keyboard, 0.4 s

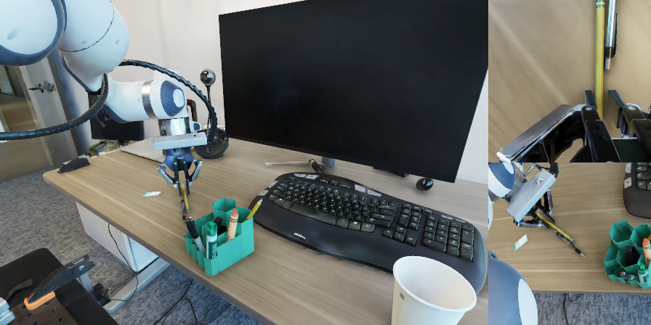R -197 374 699, 5 98 -17, -95 -1 -30, 20. Camera 388, -2 38 92, 100 4 0

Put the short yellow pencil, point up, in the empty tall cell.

> x1
